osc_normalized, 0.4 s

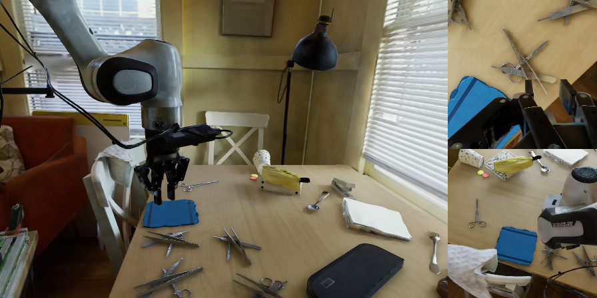R 402 25 139, 0 -1 -100, -94 -35 0, 31. Camera 252 -579 432, 43 86 -27, 90 -44 3

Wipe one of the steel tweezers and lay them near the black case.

[0.010, 0.043, -0.039, 0.002, 0.011, 0.183, 0.26]
